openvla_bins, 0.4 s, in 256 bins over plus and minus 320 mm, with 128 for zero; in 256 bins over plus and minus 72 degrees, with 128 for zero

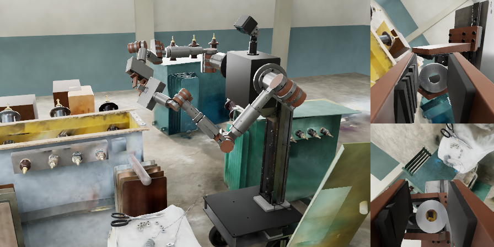R -244 -189 1808, -6 85 -52, 71 40 58, 27. L -230 -183 1781, -64 -37 68, 49 -87 -2, 21. Camera 978, 0 -94 -34

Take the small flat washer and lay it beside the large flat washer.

129 128 129 129 128 128 40 128 128 128 128 128 128 61
